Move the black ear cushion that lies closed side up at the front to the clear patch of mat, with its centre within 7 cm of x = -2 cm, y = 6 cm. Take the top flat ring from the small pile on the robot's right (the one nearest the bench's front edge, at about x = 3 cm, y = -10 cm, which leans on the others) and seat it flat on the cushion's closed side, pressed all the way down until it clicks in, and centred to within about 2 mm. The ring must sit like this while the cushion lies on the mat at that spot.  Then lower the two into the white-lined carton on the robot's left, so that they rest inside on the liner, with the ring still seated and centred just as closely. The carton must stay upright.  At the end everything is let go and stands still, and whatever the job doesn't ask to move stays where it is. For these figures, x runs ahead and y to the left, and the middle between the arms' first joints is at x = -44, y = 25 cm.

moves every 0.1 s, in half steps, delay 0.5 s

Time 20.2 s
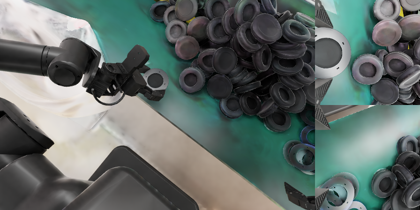C573 R609681246484590541593500536108e593589144 L499681329551579533554500416095e385598307

L372500569498460501490
L375496572501462502490
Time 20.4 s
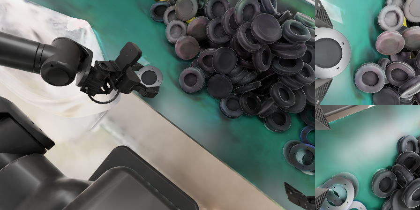C573 R609681246484590541593500536108e593589144 L494681332549579536559500419095e385585309

L373494574501462502490
L372496564500462503490
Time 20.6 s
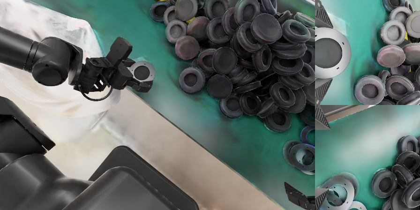C573 R609681246484590541593500536108e593589144 L485680337546579540566499425095e388574310

L373498555500462503490
L374500538501462502490
